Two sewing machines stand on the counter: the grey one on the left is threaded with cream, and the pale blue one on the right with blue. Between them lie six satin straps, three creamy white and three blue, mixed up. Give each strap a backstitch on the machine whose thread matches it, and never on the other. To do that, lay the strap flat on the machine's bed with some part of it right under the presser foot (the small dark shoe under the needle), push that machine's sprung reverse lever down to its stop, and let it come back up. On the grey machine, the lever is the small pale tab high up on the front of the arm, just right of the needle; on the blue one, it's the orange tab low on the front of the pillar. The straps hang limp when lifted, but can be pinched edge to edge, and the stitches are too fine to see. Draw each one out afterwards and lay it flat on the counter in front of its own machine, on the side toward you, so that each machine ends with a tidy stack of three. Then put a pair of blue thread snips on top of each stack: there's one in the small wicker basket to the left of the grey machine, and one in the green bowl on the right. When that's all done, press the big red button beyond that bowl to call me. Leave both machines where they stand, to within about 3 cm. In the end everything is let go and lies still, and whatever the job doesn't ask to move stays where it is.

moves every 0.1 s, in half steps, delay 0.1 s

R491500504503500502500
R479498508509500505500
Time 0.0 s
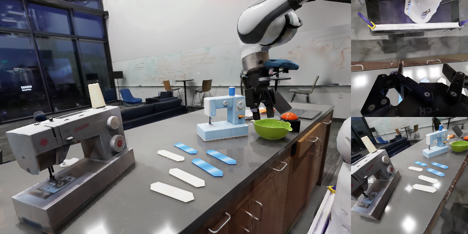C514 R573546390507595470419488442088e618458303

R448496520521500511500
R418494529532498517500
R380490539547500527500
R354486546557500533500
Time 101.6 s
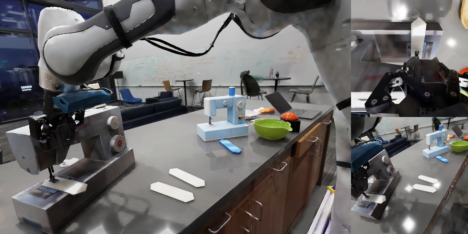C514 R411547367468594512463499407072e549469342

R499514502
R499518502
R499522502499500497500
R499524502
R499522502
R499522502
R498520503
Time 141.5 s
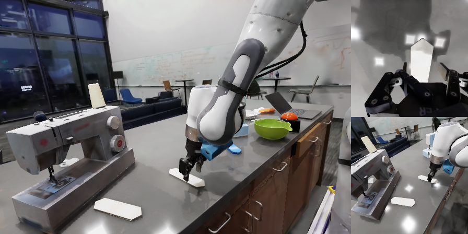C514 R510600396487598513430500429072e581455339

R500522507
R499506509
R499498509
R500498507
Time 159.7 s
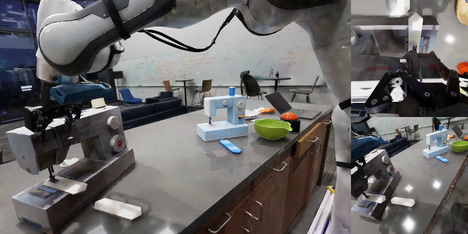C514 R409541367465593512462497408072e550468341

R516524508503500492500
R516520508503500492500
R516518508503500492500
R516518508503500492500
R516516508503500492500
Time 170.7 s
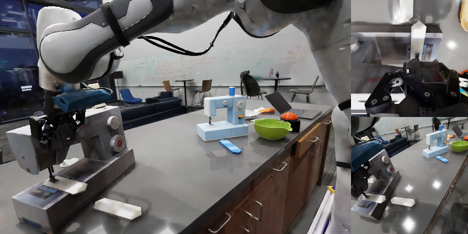C514 R412547367471595512462500407072e549469341

R485510505
R485510505
R485510505
R485510505
R485508505
R485506505
R485502505
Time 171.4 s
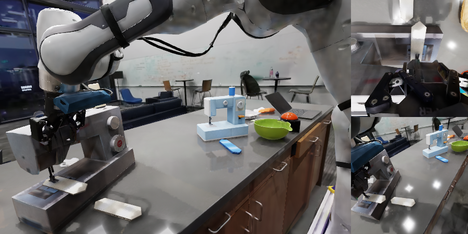C514 R412548367471595512462500407072e549470341

R485498505
R485494505
R486494503
R486492503
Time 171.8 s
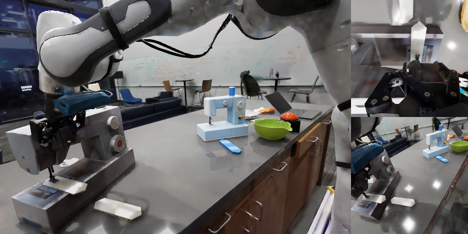C514 R412549367471595511462500407072e548470341

R491494504
R496496502
hold
hold
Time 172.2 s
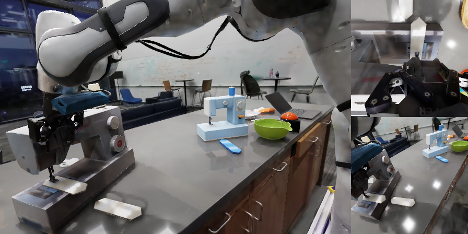C514 R410549368470595511462499407072e547471342

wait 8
R503502499
R503504499
R503508499
R503510499499502497500
R503512499
R503516499
R503518499
R503520499
R503520499
R503520499
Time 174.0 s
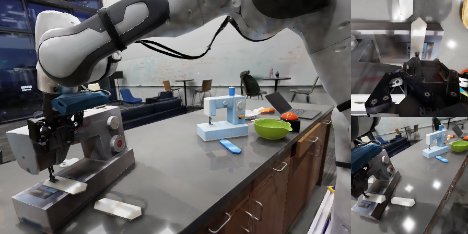C514 R410549368470595512463500407072e547471342

R503516499
R503514499
R503514499
R503514499
R503514499
R503514499
R503514499
R503514499
R503514499
R503514499
R503514499
R507504497
R511494493
R525478487
R538464481500502500500
R554470474
R571480469501502503500
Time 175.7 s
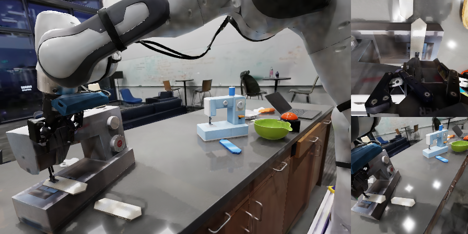C514 R410548367470595512463500407072e548471341

R563514473501502503507
R552544480498504503507
R535580493500504504505
R521604504501504506500
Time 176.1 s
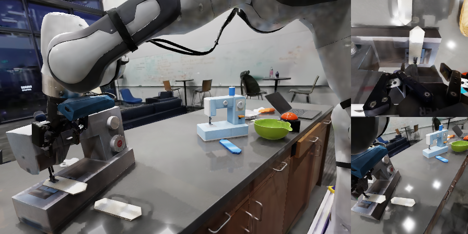C514 R415552364469594512464500407079e551468340

R505604510501504506500
R493598512
R480576513
R469560516
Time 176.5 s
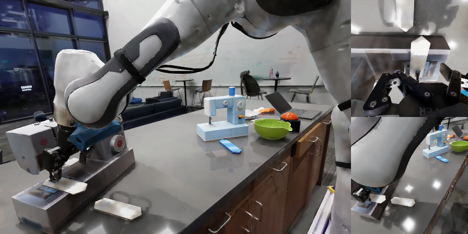C514 R416570365467594512464500407079e548471342

R471540513
R475528510
R480516506
R485510505
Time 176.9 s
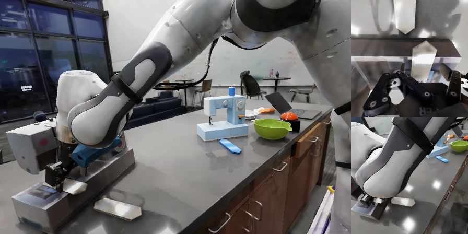C514 R413580366467594512464499407079e543475344

R489502507
R491498506
R491490506
R494490506
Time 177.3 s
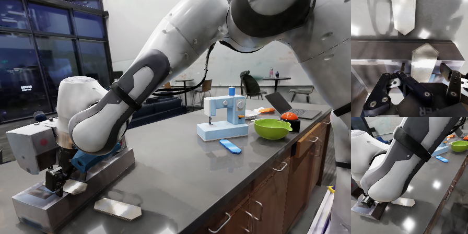C514 R413583366467594512464499407079e541477344

R494490506
R494490506
R494490506
R494490506
R494490506
R495490504
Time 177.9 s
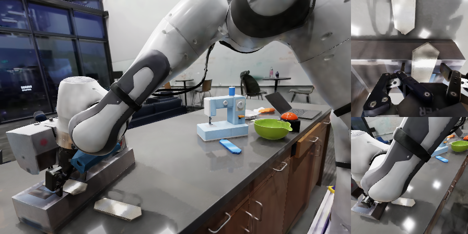C514 R412583367467594513463499407079e541477344

R496492502
R500494500
hold
hold
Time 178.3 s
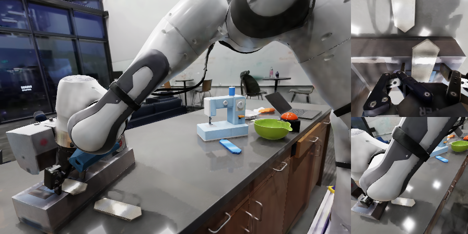C514 R411582367466593513462499407079e541477344

hold
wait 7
R503500499501500498460
R503500499501500498460
R503500499501500498460
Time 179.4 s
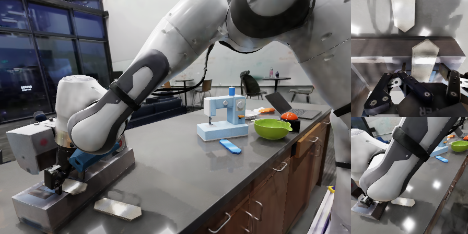C514 R411582367466593513462499407070e541477344

R503498499500500500460
R504502500500500500460
R503504502500500500460
R513498498500500500460
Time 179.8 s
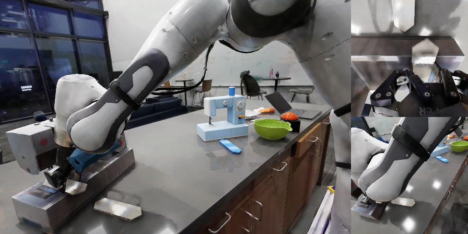C514 R411582367466593513462500407049e541477343

R519494495500500500460
R544488485
R567484475
R598478467
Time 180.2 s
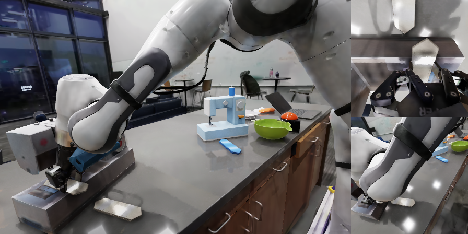C514 R413582366467593514462500407049e543475343

R619470463500500500490
R635462475498500499490
R644456488497500498490
R637456500
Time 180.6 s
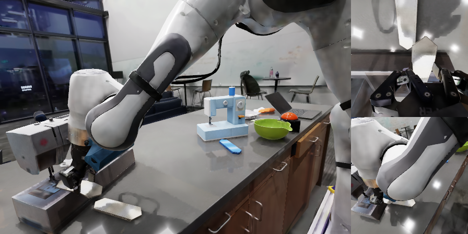C514 R428580363471595514462502408049e551468340

R628458506494498499490
R599482500494496499490
R574504494493496500490
R554540484494494499490
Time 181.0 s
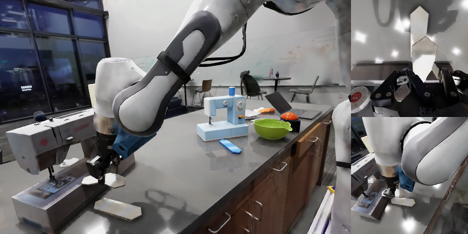C514 R444576365474596514460502408049e563460337

R540564478494494499490
R531578477493494500490
R525584478494494501490
R511584486495496504490
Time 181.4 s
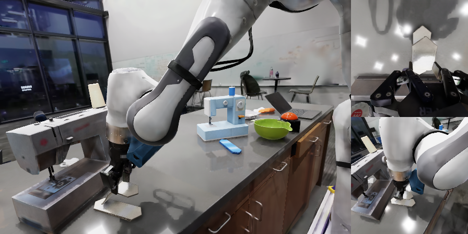C514 R453584363478597512461502408049e564460337

R501582491497496505490
R491570499499498506490
R486560500499498509490
R482546498499498509490
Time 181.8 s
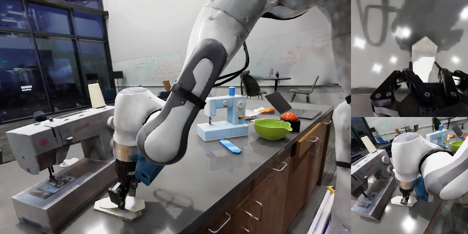C514 R456596361479597510462502408049e560462339

R482536496499498509490
R483520494500500507490
R482508496500500507490
R484506495499500506490
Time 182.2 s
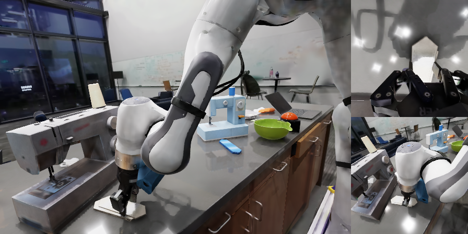C514 R456601362479597510462501408049e556464341

R484506495499498506490
R484506495499498506490
R484506495499498506490
R486506496
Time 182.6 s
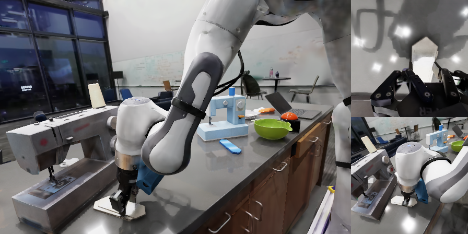C514 R455601362478597510462501408049e556464341

R490504496
R495504497
R497504498
R498504499
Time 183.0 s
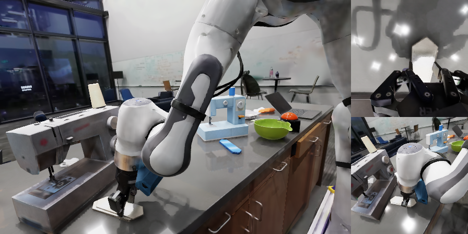C514 R454601361476596510462500408049e556465341

R498504499
R498504499
R498504499
R499504497
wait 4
R498502499498500499523
R498502499498500499523
R499500497498500499523
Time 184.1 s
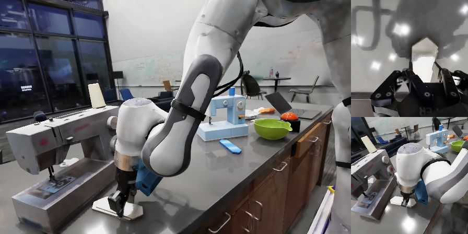C514 R454602361476597510462500408053e555465341

R499494502500500500516
R499478502500496500506
R497460505502494501500
R497426505502486501500
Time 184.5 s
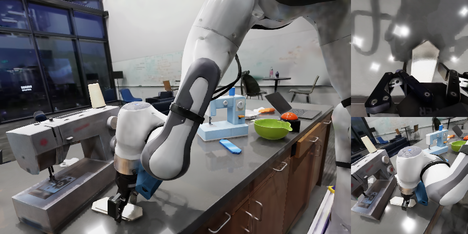C514 R454604360477597509463500407072e555466341

R502396508501480498500
R501368498500470496500
R500348488501462494500
R486362458503458495482
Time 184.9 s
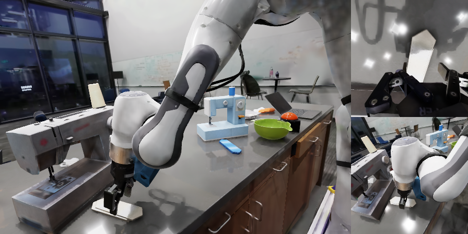C514 R451594360475597506474500403072e558463341

R474384435501456494482
R453422401501454494485
R435452377500452493500
R418472362500450493500
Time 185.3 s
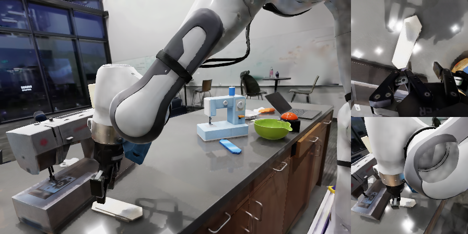C514 R444580350476597502497502400054e562461337

R403486356500448493500
R395490358500446493500
R390492362503446492500
R389490368503448492500
